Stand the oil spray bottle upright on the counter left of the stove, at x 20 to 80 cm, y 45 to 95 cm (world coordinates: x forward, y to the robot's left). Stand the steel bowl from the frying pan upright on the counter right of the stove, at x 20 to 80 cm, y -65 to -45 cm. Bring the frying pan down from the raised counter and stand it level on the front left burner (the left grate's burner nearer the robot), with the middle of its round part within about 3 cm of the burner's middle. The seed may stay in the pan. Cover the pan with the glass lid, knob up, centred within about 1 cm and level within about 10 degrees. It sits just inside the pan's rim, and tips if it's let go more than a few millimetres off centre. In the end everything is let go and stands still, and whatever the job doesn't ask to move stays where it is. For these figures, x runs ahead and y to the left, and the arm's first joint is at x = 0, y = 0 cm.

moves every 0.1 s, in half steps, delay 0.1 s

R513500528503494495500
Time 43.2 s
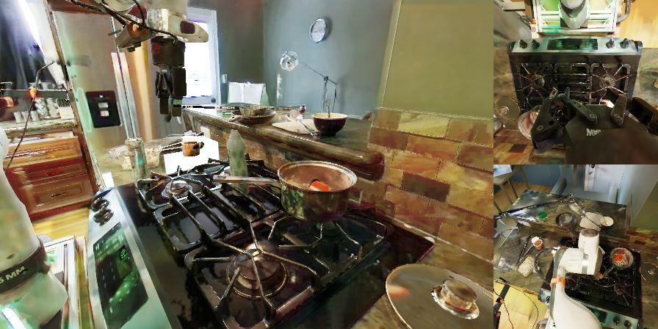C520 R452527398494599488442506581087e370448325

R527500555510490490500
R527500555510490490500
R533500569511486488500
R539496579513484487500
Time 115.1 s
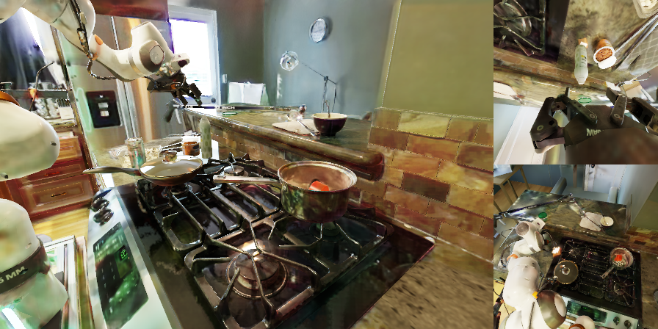C520 R442535520535581547418503557087e377461383

hold
hold
hold
hold
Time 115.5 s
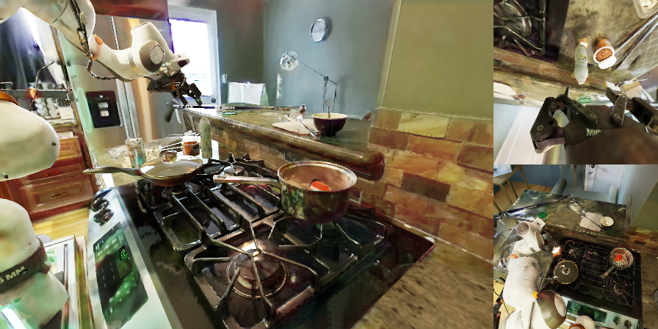C520 R442535520535581547418503557087e377461383

done
